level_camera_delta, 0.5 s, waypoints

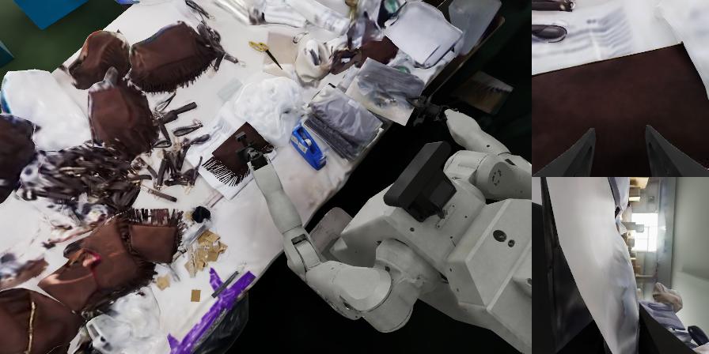R 660 1260 754, -88 5 47, -4 -100 3, 24. L -114 1341 543, -36 73 58, 85 0 53, 48. Camera 1421, -1 96 29, 100 1 0

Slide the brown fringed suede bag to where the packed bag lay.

R498508505502501504483 L496510518501500501501
